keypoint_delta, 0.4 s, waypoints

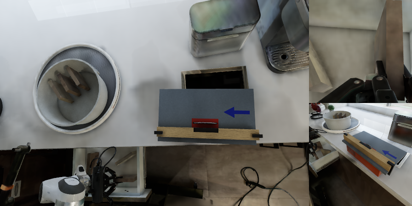R -326 958 -190, 59 81 0, 6 -5 -100, 17. Camera 881, -16 97 18, 99 16 0

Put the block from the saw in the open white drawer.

R504503497498500489496502523
